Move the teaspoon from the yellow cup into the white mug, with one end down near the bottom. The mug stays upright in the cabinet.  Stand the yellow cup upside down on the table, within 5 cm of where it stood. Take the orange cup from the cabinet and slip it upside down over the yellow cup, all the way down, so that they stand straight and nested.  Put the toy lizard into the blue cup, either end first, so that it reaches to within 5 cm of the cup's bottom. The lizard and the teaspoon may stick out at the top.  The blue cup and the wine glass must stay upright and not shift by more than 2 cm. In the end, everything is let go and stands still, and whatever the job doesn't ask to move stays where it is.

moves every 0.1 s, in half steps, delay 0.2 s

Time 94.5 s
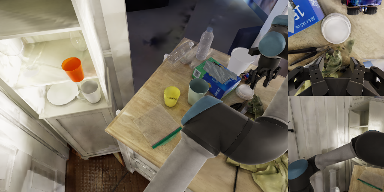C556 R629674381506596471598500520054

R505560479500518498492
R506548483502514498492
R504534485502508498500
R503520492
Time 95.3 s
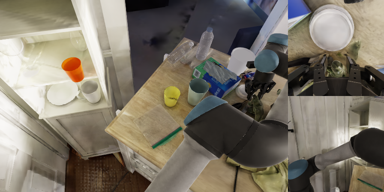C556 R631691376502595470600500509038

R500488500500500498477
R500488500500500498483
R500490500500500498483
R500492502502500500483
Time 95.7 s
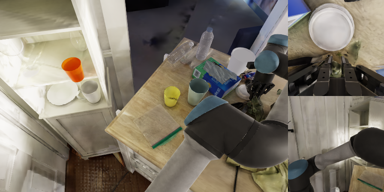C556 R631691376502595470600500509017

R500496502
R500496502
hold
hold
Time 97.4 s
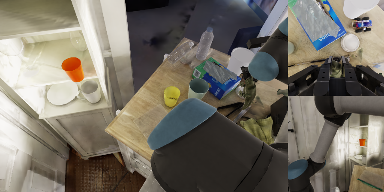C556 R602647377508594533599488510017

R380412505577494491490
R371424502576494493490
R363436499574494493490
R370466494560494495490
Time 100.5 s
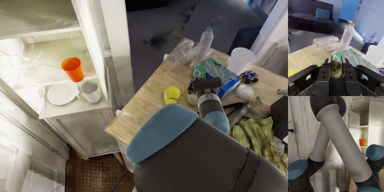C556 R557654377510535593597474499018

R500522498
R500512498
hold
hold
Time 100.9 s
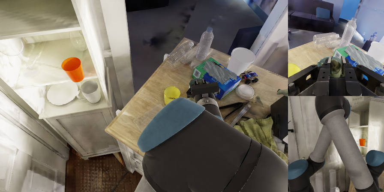C556 R557659377510535593597474499018

hold
R502500500500500500517
R502500500500500500517
R502500500500500500517
R500500500500500500510
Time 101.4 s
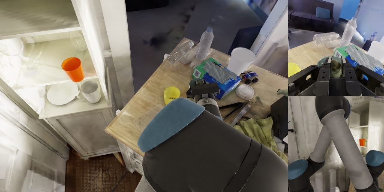C556 R557659377510535593597474499026

hold
hold
hold
hold
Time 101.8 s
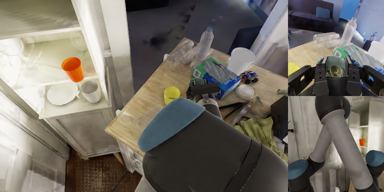C556 R557659377510535593597474499035

hold
R497492482
R497482464
R493482434488498504494
R492490416479496509494
R492536426456492518481
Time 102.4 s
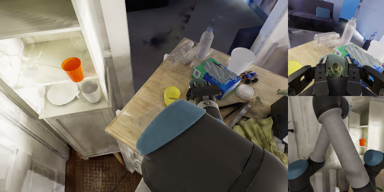C556 R556658371510537592597475500035

R493574449441490525486
R492602475431488526476
R491602481434488521487
R486598504445490512489
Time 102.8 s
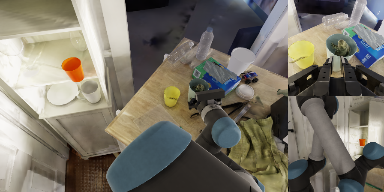C556 R555669360497566575599491511014

R482596519454490503500
R483582525471494498500
R488572518482496499500
R494552503494498499497
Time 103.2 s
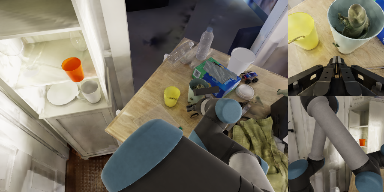C556 R553685361491584553598500518003

R501542494
R505520477
R508510471
R509500466
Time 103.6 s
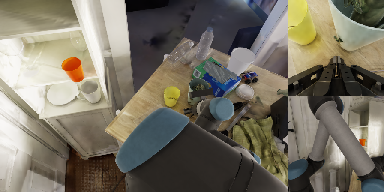C556 R552695361490587549598500519002

R510498470
R505498479
R503498490
hold
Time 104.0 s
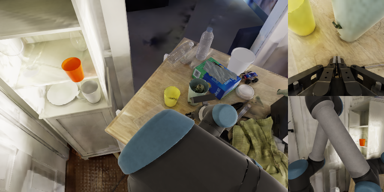C556 R554695356490587549598500519002

hold
hold
R498478500
R496460501
R484424500508500501514
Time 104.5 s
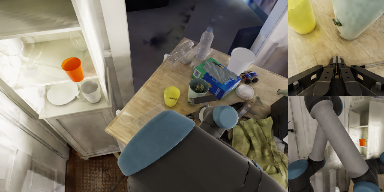C556 R554695355490587549598500519002

R473402498514500502505
R445384494535502507519
R424382489552502509508
R415394486558502512523
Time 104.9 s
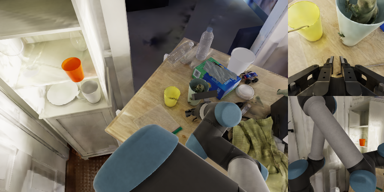C556 R549679355489582556598500519008

R426406488552500509511
R448436491535500507513
R463454493527500504500
R483478496512500502500
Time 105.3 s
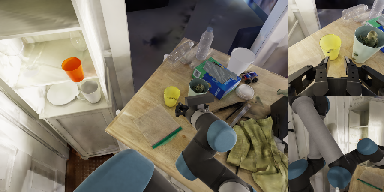C556 R535663353485559579598500518032

R494488499506500501500
hold
hold
hold
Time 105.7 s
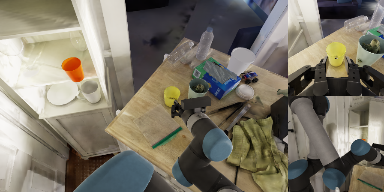C556 R533660352484555582598500518035

hold
R497510510500502500500
R495522519
R490534530500504500493
R491538534500504500493
R490534532500504500494
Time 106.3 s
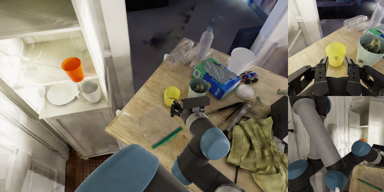C556 R533662354485555582599500517035

R494528527
R493520523
R495518523
R496512515500500500472
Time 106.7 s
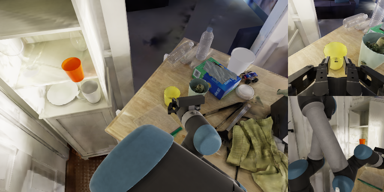C556 R532668360487554583599500515028

R497508508500500500472
R496504503500500500475
R496504501498498500489
R498504500498498500492
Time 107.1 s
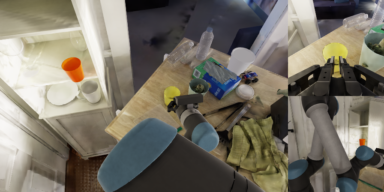C556 R532669362488554583599500515008

R498504500498500500492
R500502500500500500492
hold
hold
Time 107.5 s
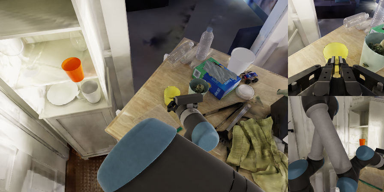C556 R531669362487555583599500515008

hold
R501484492
R502466484
R504434473
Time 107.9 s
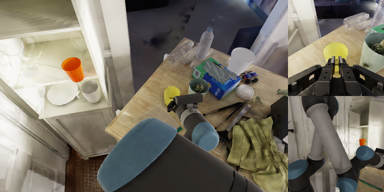C556 R531669361487555583599500516008

R506416469
R504388469
R503374475
R459390482
